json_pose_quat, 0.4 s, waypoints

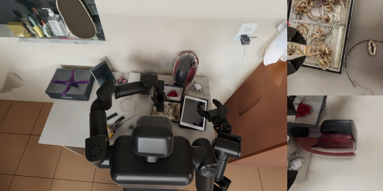R 370 -329 226, 92 27 -27, 29 -96 1, 94. L 415 -53 62, 1 0 -100, 0 100 0, 20. Camera -119 14 1174, 48 3 -88, 3 -100 -2
{"right": {"position": [0.370, -0.329, 0.226], "rotation": [0.085, -0.788, -0.118, -0.599], "gripper": 0.094}, "left": {"position": [0.415, -0.053, 0.062], "rotation": [0.003, 0.001, 1.000, -0.002], "gripper": 0.020}}

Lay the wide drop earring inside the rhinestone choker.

{"left": {"position": [0.414, -0.052, 0.027], "rotation": [-0.001, 0.001, 1.000, -0.001], "gripper": 0.035}}
